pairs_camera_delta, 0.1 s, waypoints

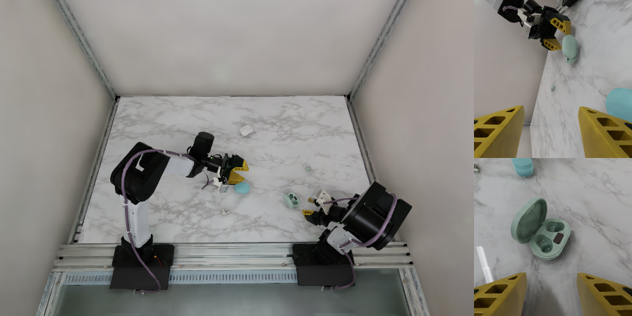R 263 180 968, -69 -11 71, 53 -74 40, 49. L 27 58 950, 95 31 7, -27 68 68, 52. Camera 951, 1 -51 -86

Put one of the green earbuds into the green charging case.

R: position x=+5 y=-29 z=-9 rotation rx=+2.7 ry=-3.7 rz=+0.4 grip=-3 | L: position x=+0 y=+0 z=+0 rotation rx=+0.2 ry=+0.1 rz=-0.4 grip=-1
